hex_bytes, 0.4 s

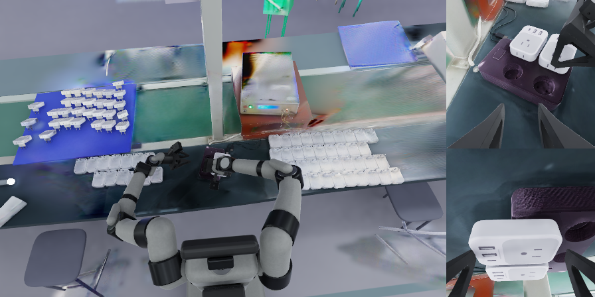R -47 1178 630, 2 93 37, -98 -4 17, 89. L -200 1139 667, 82 51 26, 30 0 -95, 34. Camera 1255, -2 84 54, 100 2 0

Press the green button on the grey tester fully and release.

67D7B068A5DC8B7CCD00F8008008008008008009D8
